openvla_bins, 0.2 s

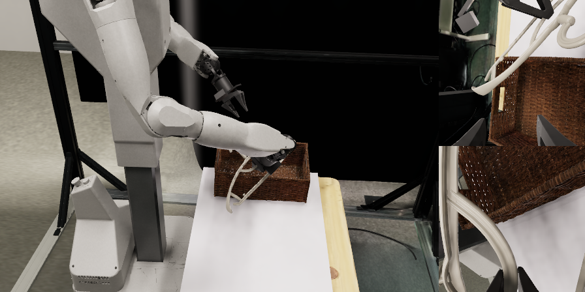R 135 76 1759, -36 34 87, 67 75 -2, 10. L 83 -129 1800, 57 82 0, -77 53 35, 38. Base. Camera 1277, 0 -83 -56

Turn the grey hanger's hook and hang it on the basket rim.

130 121 141 134 132 140 0 124 131 123 134 136 132 107 128 128 128
